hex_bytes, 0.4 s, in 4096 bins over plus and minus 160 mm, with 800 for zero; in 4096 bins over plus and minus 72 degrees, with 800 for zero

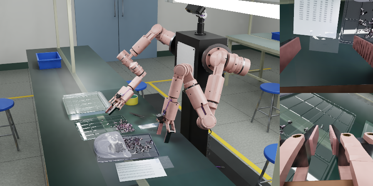R -186 780 1809, -62 52 -59, -77 -23 60, 19. L 102 716 1346, -23 97 -10, -34 2 94, 81. Camera 837, 0 34 94, 100 0 0

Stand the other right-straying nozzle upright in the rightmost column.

7A167971B9A759C5E4C45800800800800800800000
